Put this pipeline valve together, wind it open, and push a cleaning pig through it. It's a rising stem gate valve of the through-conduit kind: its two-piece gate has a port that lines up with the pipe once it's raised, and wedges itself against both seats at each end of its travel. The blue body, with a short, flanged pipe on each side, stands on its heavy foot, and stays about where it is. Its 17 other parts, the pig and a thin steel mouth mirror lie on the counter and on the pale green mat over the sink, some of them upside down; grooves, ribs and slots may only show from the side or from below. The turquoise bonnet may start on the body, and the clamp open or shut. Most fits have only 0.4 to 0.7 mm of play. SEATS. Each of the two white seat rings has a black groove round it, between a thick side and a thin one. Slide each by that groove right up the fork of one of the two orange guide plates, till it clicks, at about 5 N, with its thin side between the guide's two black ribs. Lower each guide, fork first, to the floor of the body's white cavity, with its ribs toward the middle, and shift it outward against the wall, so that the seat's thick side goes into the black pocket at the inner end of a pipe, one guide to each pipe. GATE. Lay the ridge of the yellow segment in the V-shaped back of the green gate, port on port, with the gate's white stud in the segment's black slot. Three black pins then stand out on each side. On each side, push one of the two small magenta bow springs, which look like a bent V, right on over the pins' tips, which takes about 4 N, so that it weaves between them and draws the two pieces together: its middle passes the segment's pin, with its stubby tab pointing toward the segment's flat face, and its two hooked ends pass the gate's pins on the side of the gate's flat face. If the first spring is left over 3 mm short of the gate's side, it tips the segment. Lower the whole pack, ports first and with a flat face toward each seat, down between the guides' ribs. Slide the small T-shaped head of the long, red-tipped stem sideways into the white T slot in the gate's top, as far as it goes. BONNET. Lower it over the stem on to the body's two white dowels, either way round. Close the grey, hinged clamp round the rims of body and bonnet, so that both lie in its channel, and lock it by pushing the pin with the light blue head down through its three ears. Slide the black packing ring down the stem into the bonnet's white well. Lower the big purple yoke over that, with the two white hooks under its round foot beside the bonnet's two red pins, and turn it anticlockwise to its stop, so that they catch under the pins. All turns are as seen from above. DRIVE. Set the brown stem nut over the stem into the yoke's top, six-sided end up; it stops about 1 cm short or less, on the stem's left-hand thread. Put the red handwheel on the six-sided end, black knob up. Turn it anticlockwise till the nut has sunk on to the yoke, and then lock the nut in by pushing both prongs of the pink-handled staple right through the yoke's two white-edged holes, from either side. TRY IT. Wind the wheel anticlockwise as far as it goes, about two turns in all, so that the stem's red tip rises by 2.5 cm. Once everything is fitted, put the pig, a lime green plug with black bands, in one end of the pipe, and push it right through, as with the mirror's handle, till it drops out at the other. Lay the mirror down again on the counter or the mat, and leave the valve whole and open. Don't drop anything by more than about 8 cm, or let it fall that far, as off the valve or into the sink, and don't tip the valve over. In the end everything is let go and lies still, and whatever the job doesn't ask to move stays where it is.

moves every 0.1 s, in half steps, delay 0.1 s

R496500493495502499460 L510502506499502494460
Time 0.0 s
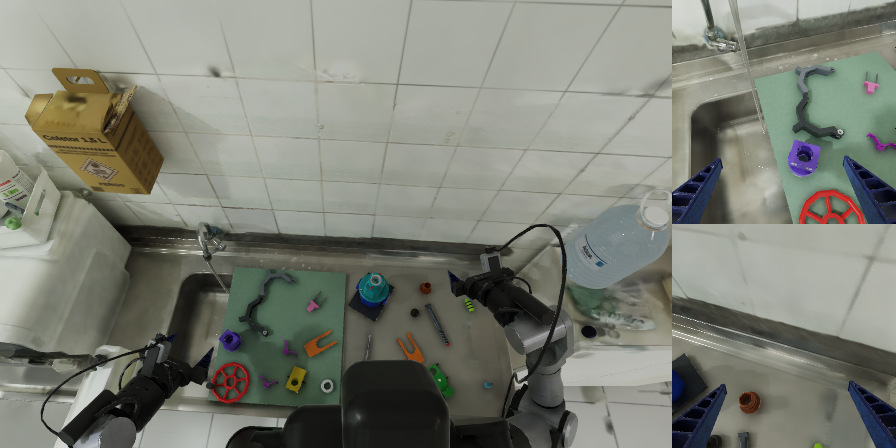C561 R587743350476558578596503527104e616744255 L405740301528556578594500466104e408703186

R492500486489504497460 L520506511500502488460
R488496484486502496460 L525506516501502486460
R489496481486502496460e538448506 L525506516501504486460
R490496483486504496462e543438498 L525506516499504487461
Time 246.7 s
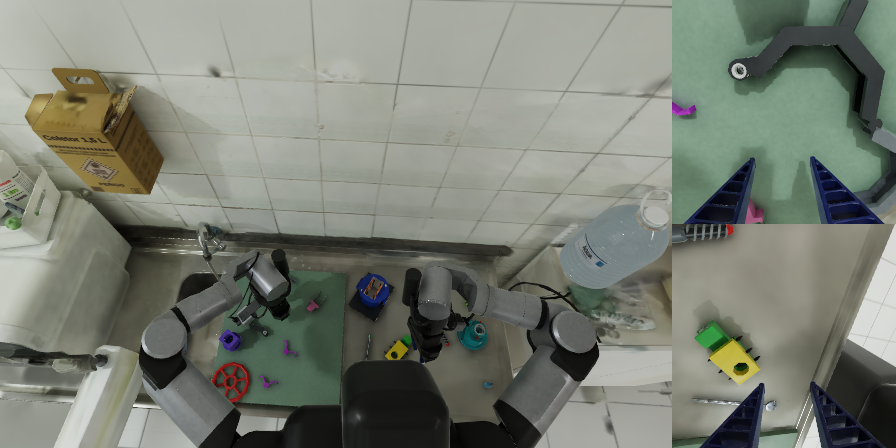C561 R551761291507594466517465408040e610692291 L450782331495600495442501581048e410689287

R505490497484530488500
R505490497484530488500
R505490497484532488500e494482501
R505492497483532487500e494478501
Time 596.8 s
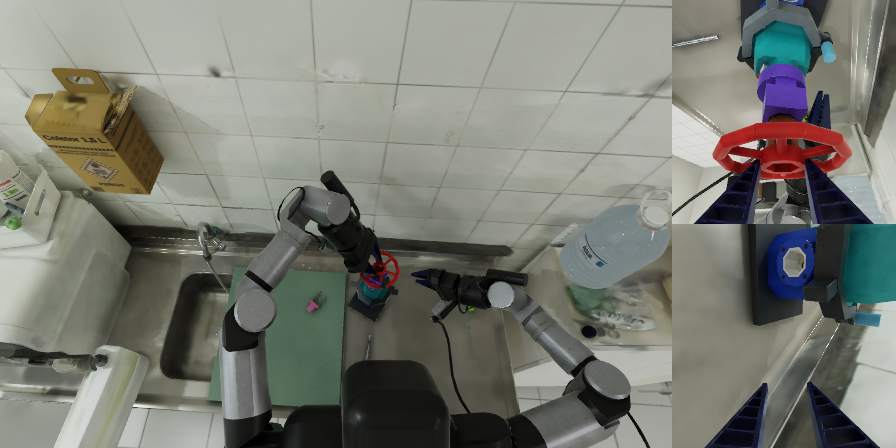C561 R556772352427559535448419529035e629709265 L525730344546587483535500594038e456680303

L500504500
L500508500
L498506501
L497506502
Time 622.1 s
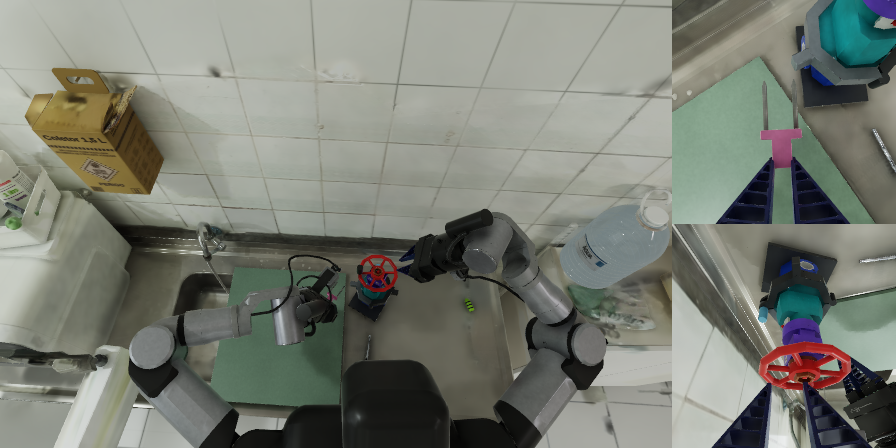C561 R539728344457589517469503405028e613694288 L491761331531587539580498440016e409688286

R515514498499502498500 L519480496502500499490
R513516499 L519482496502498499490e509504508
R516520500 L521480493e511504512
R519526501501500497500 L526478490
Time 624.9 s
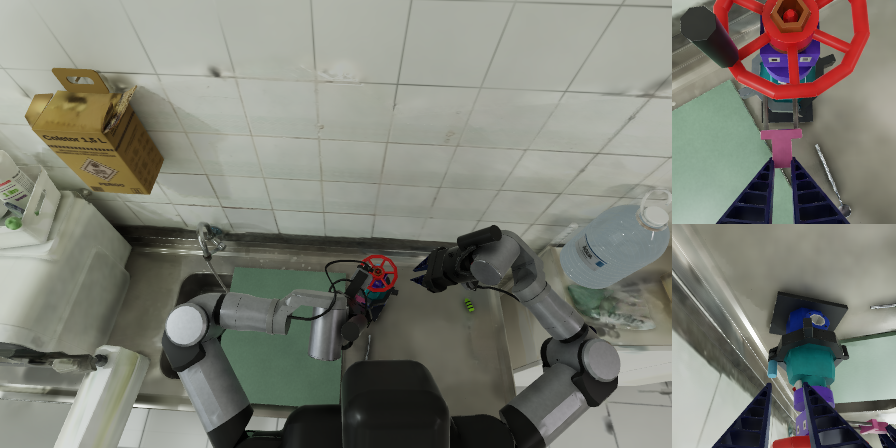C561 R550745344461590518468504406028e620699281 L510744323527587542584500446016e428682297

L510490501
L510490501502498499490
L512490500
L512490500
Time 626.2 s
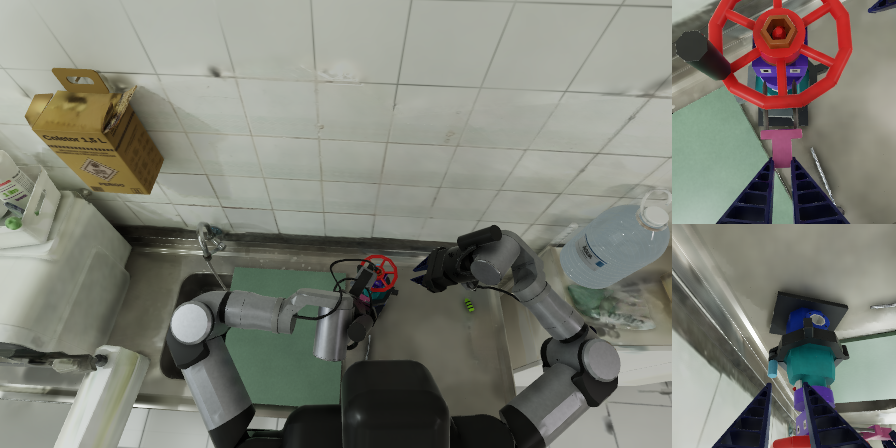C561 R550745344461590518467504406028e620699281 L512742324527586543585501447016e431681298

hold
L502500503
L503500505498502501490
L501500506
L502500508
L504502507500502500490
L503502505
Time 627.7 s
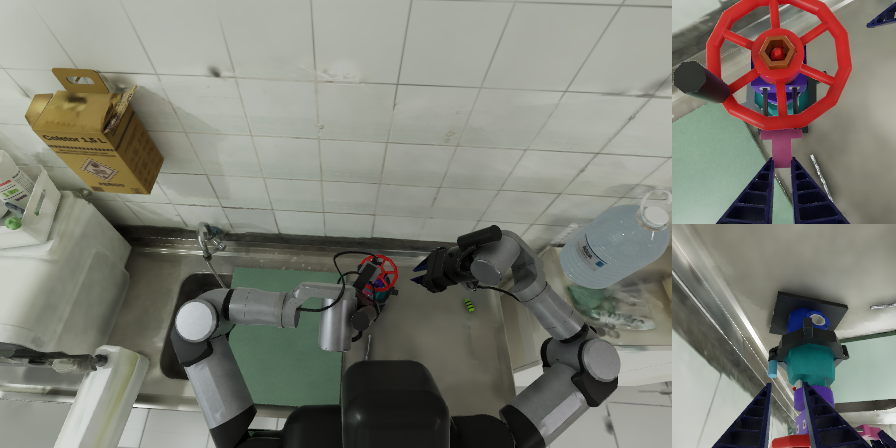C561 R550745344461590518467504406028e620699281 L514742327527587542584500445016e432682299

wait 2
L500502504
L504502507
L505500509
L503500505
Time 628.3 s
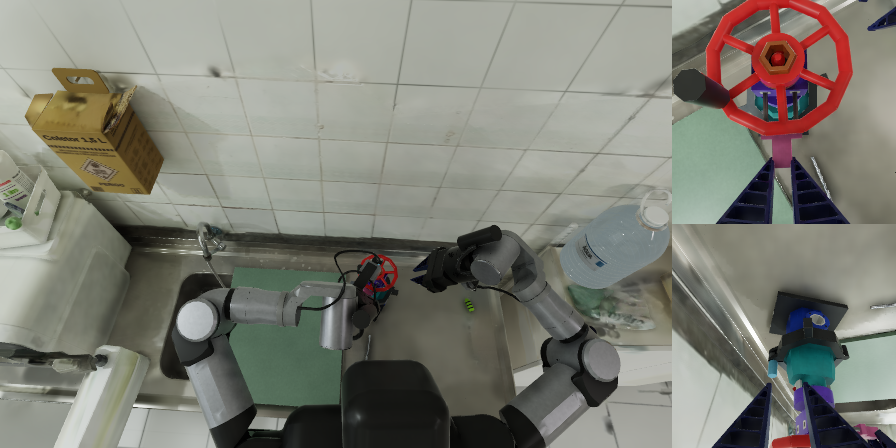C561 R550745344461590518467504406028e620699281 L515742328527587542584501445016e433682299

L503500505
L504500507
L504500507
L504500507
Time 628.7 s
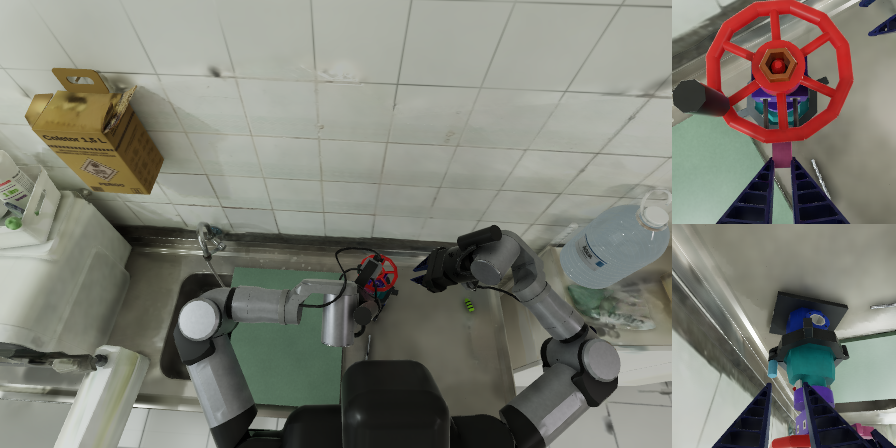C561 R550745344461590518467504406028e620699281 L515742329527587542584500445016e433682300

L503500505
L503500505
L503500505
L503500505
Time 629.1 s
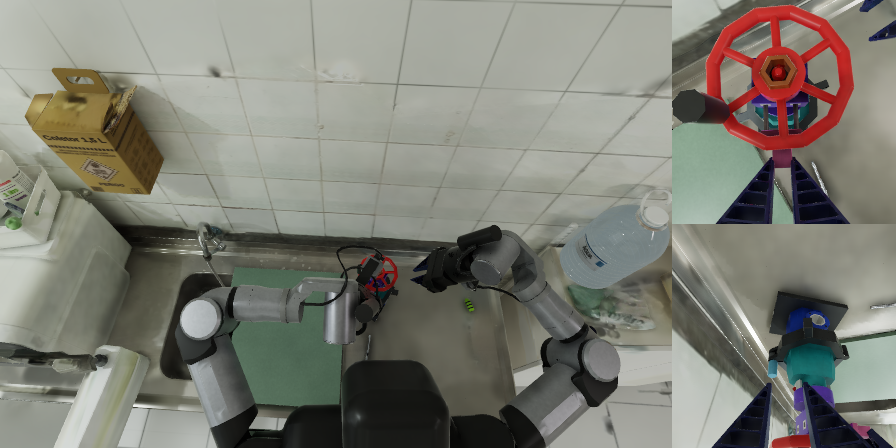C561 R550745344461590518467504406028e620699281 L516742330527587542584500445016e434683300

L504500507
L503500505
L502500503
L503500505
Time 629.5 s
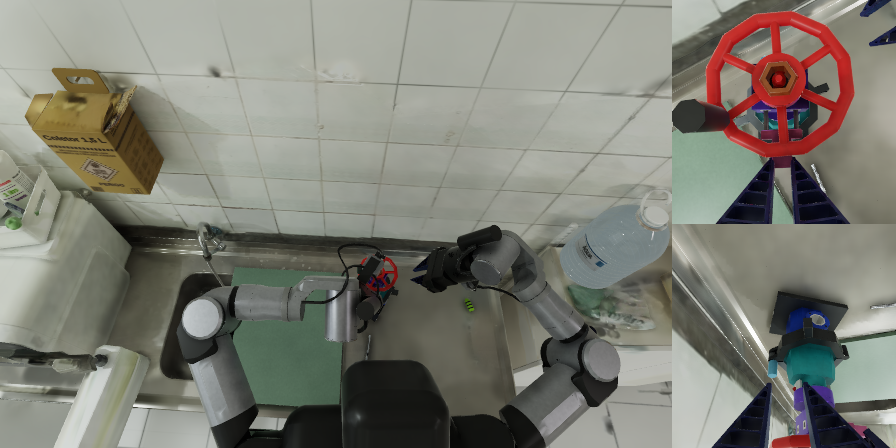C561 R550745344461590518467504406028e620699281 L517742331527587542584500445016e435683300

L504500507
L503500505
hold
hold
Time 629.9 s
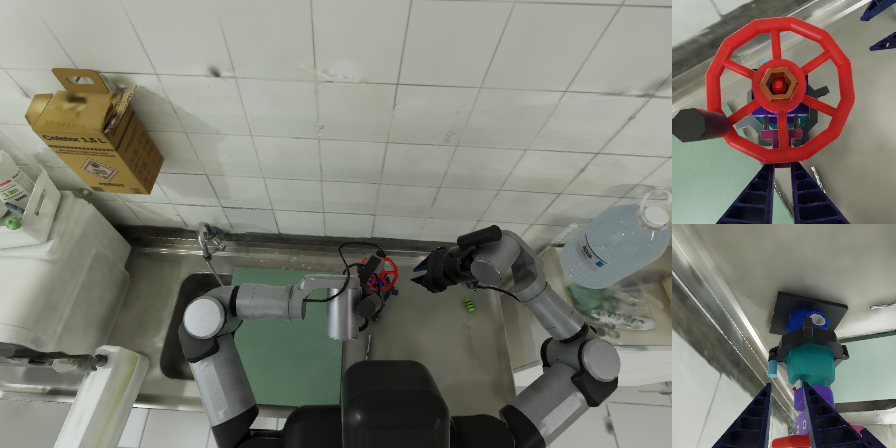C561 R550745344461590518467504406028e620699281 L517742332527587542584500445016e435683300

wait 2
L500500500500500500514
L500500500500500500508
L500500500500500500505
hold
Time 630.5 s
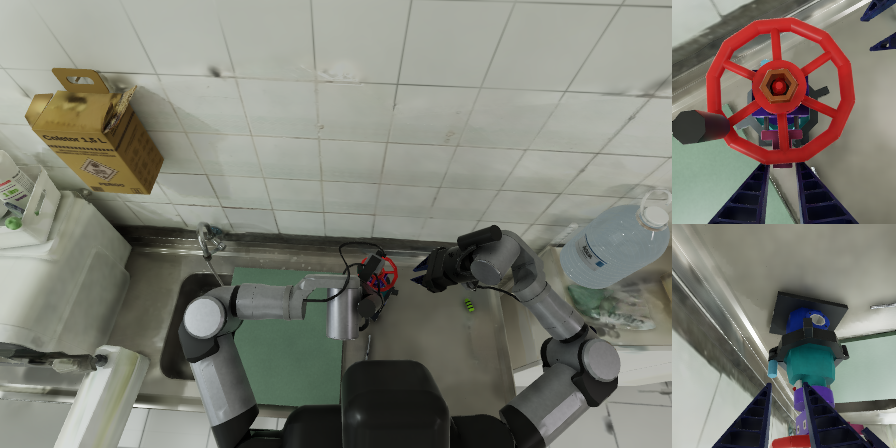C561 R550745344461590518467504406028e620699281 L517742332527587542584500445023e435683300

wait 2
L497500495
L494498490
L491498489
L496498493
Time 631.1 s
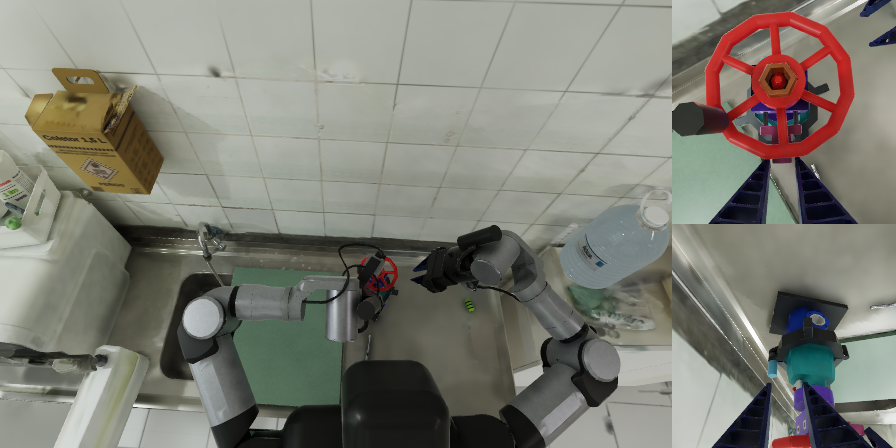C561 R550745344461590518467504406028e620699281 L516742331527587542584501445023e435683300

L496500493
L493500492
L493498492
L494500494
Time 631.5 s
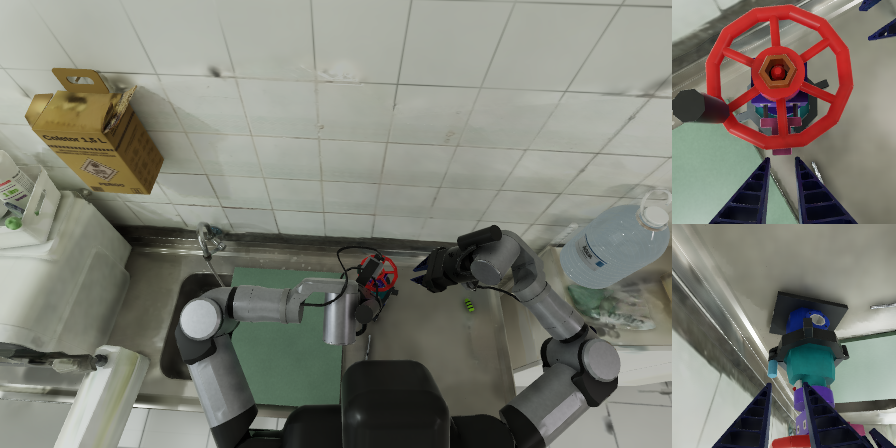C561 R550745344461590518467504406028e620699281 L516742330527587542584501445023e434682300

L498500497
L499500498500500500477
L499500498500500500477
L499500498500500500490
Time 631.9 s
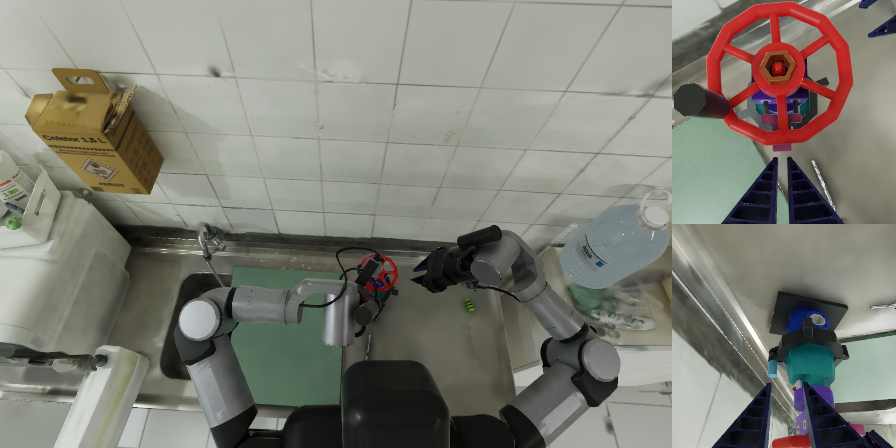C561 R550745344461590518467504406028e620699281 L515742329527587542583501445000e434682300

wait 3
L500500504
L503500505
L504502507
L506502506
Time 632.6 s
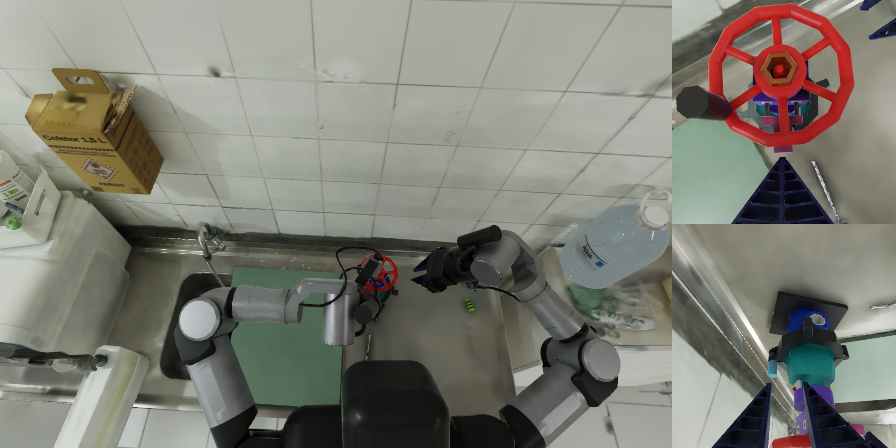C561 R550745344461590518468504406028e620699281 L516742330527586542584501445000e434682300

L506502506
L505502504
L505502504
L506502506
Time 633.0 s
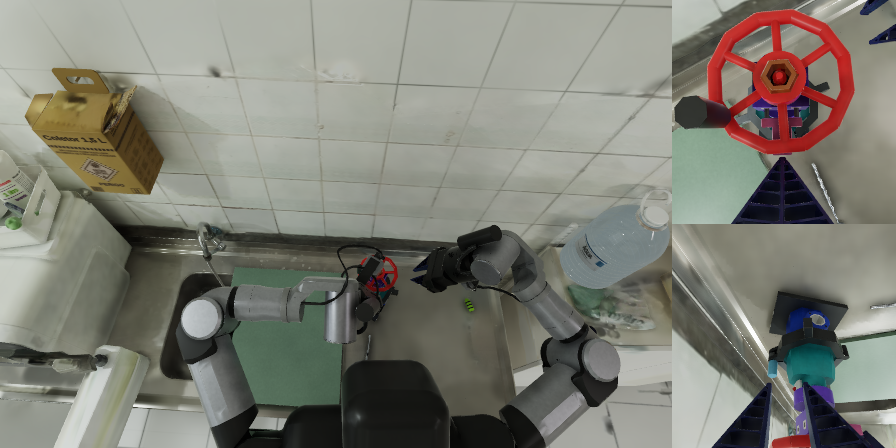C561 R550745344461590518468504406028e620699281 L516742331527587542584501445000e435683300

L506500506
L506500506
L506500506
L506500506
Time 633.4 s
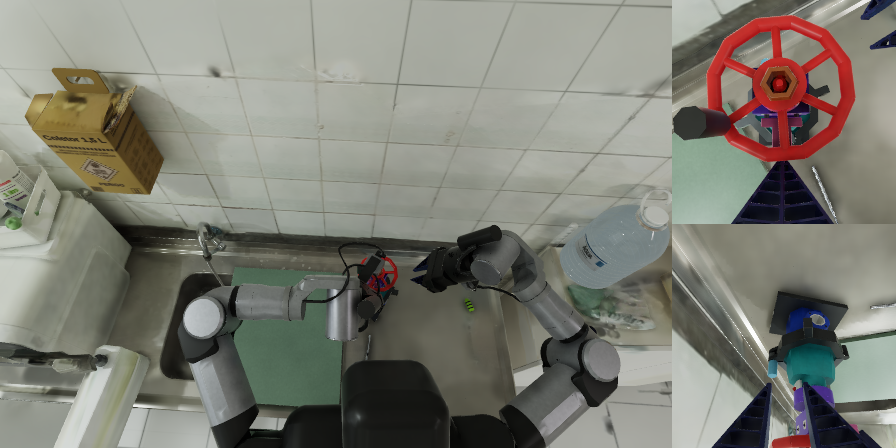C561 R550745344461590518468504406028e620699281 L517742332527587542584501445000e435683300

L504500502
hold
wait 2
R501492506500504504500 L498498497
R505482513501506513500 L495498491
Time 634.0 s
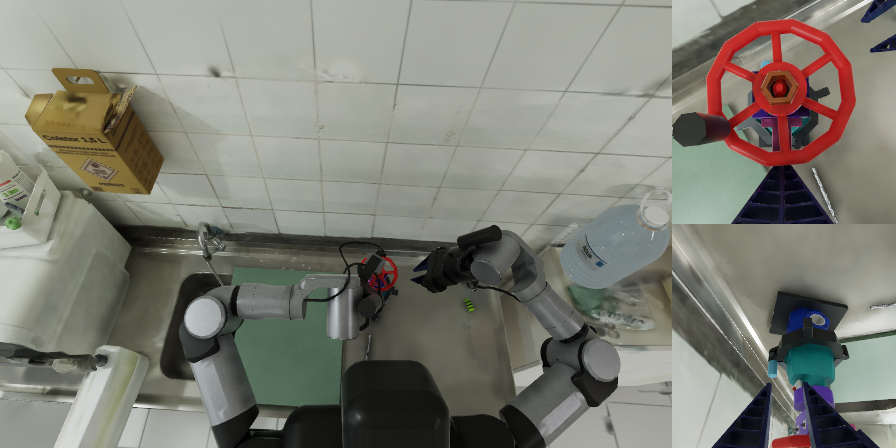C561 R550745344460590518467504406028e621699280 L517742332527587542583501445000e435683300

R508476518501508518500 L491496489
R509482516501508513500 L493496488
R506480515502506511500 L490492487500500500534
R506478515501506513500 L488488484500500500534
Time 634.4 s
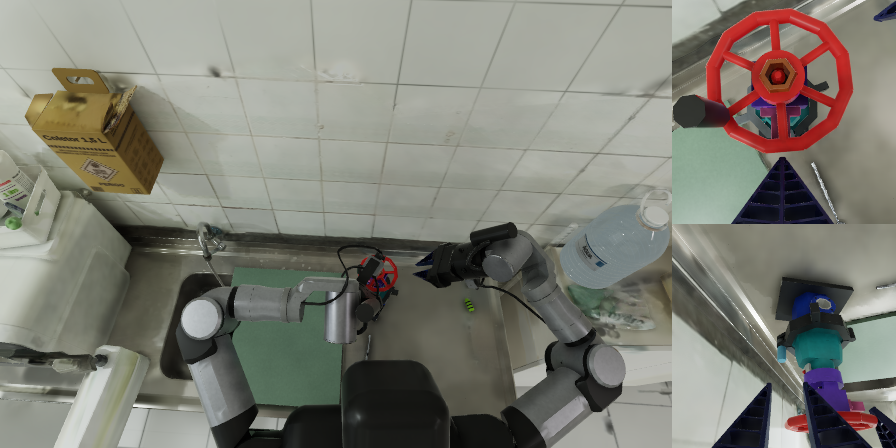C561 R552740347452585520462501407028e622699278 L516742330527587542583501445009e434682300

R508476518501508513500 L488486484500500500524
R508478518501508513500 L490486483500500500506
R504482511502504511500 L491490489
R507484512502506508500 L493484495502504496500
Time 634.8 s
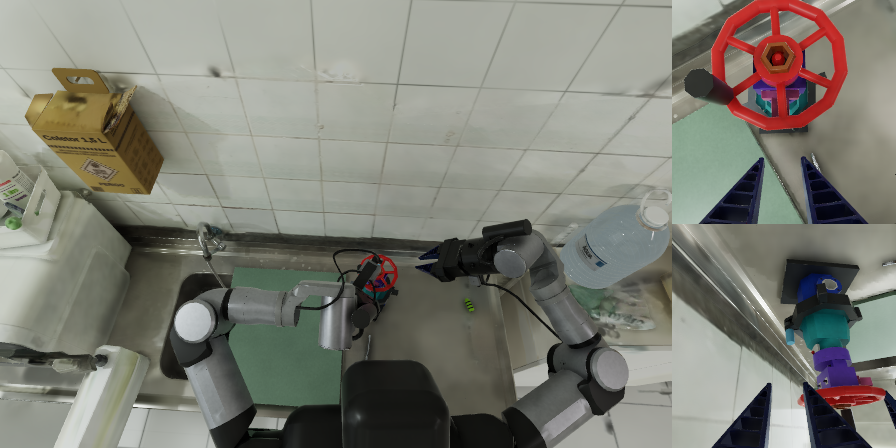C561 R553736350445580523458497409028e623700277 L514739326527587542583501445033e431681298

R507480517503508510500 L491476501503510494500
R507476517503508512500 L489472502502510492500
R507478517503506512500 L489472502502510492500
R506480515502506511500 L493478500503508494500
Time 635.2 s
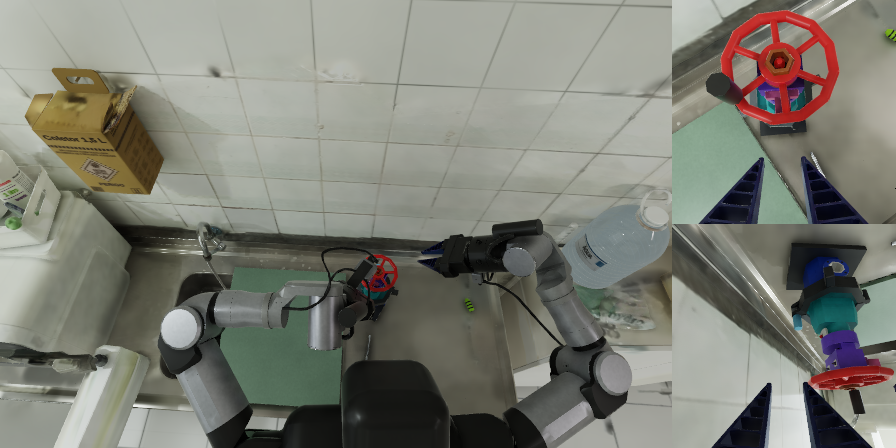C561 R554732353440575527454496411028e624700275 L512734327534584541579498439033e426680296

R507484512501506509500 L493482508504506495500
R507484512502506508500 L494482517506508494500
R505484513502506508500 L493482525506508494500e480516493
R504484511502506508500 L495482524504506495500e484518496
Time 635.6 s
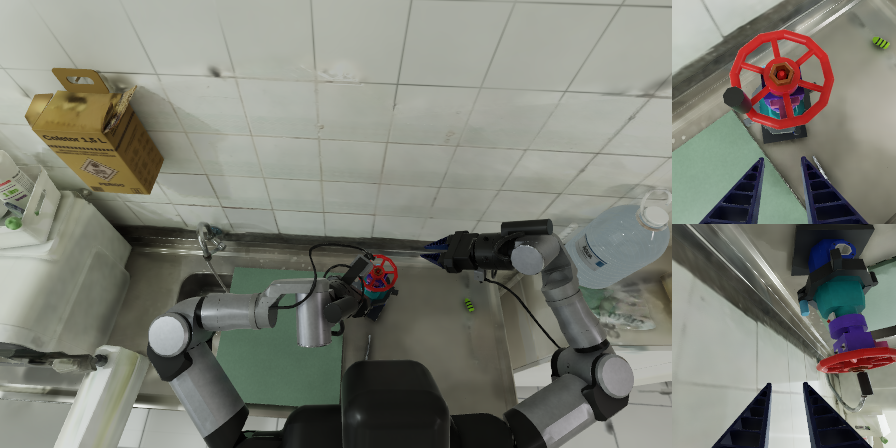C561 R555728355437571531451494413028e625700274 L511730329540581543575498434033e421681293

R506484510502506508500 L495482524503506494500
R506486510502506508500 L493480525506506494500
R503488510501504506500 L493484520504504495500
R502490508501504506500 L497490515504504495500
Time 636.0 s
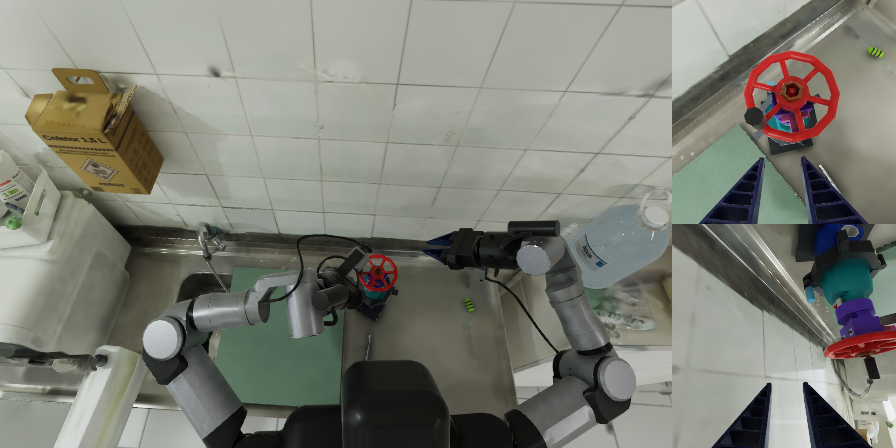C561 R557726357435568534448492415028e625700273 L510727334545578544571498430033e418683292

R501490506501504506500 L496496514
R502494503 L495500512503502498500
R502492503502502503500 L498498513
R500492504 L499500510502502499500
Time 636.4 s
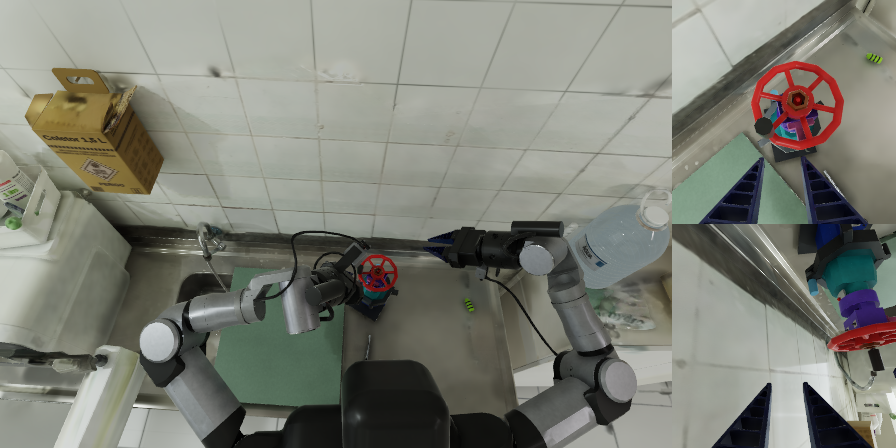C561 R557724358433565536446491416028e626701272 L510726336547576544570499429033e417684292

R500494504502502503500 L501498509
R500494504502502503500 L498498508502502499500
R501496502500502504500 L498498508
R501496502 L498500508503500498500
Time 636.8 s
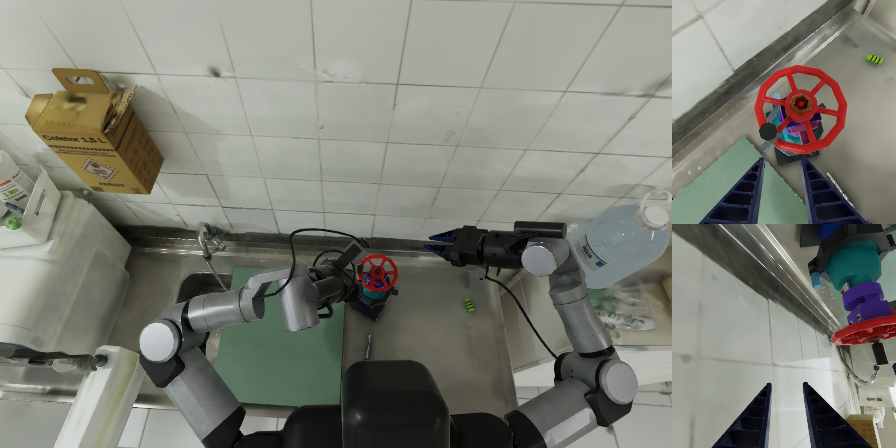C561 R557723359432563537445490417028e626701272 L510726338548576544569499427033e417684291

R502496503501502502500 L499498510
R500494504502504503500 L499500505502502499500
R499494503 L498498508
R499496503502502503500 L496498509502500499500
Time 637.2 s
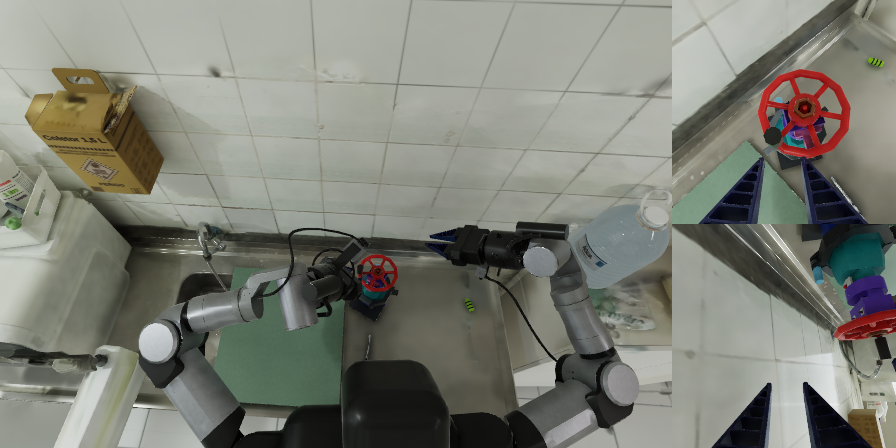C561 R558722360432562539444490418028e627701271 L510726339549574546568500427033e416685291

R499494503 L499498510503500498500
R501496502499502503500 L498500508
R501494502 L499500505502502499500
R501496502 L498500504
